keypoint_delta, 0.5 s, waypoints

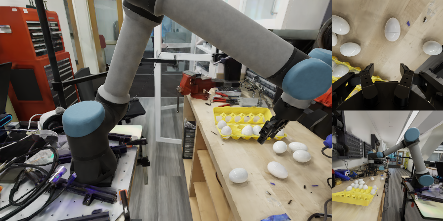R 360 345 506, -14 97 21, -84 0 -55, 60. Camera 455, 1 44 90, 100 -2 0

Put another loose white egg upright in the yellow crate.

R570560371440441587441441585
